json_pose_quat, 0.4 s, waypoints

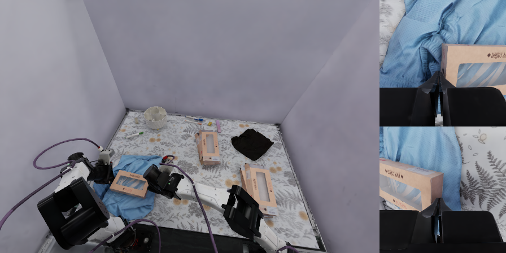R 212 260 45, 41 49 -77, -3 -83 -55, 0. L 225 454 48, 49 -20 -85, -5 -98 21, 0. Camera -42 64 805, 66 4 -75, 10 -99 3
{"right": {"position": [0.212, 0.260, 0.045], "rotation": [0.278, -0.937, 0.073, -0.197], "gripper": 0.000}, "left": {"position": [0.225, 0.454, 0.048], "rotation": [0.106, 0.961, 0.003, 0.256], "gripper": 0.000}}

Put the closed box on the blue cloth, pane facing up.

{"right": {"position": [0.216, 0.248, 0.046], "rotation": [0.259, -0.942, 0.073, -0.201]}, "left": {"position": [0.224, 0.462, 0.051], "rotation": [0.091, 0.964, 0.004, 0.251]}}
